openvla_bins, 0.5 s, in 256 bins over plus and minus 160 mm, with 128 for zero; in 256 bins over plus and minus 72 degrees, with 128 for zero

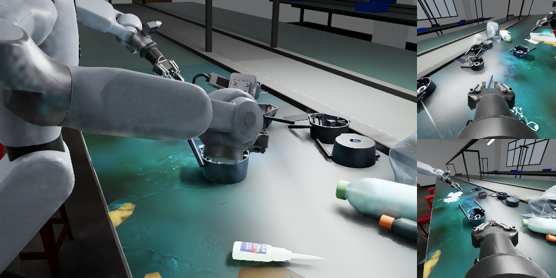R 88 16 939, 22 14 97, 97 11 -23, 0. L -90 -176 1546, 65 74 -17, -58 34 -74, 28. Camera 509, 0 -93 -36

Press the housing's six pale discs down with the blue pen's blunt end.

126 134 218 135 104 116 0 171 183 118 131 152 145 76
